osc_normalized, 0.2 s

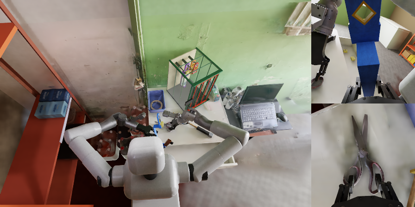R 396 -155 30, 14 40 -91, 94 -33 0, 43. L 286 -32 157, -38 -91 -16, -86 29 42, 30. Camera -133 -25 1241, 52 -1 -85, -5 -100 -1

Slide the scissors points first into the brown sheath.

[0.004, 0.008, -0.018, 0.000, 0.000, 0.000, -0.19, 0.000, 0.000, 0.000, 0.000, 0.000, 0.000, 1.00]
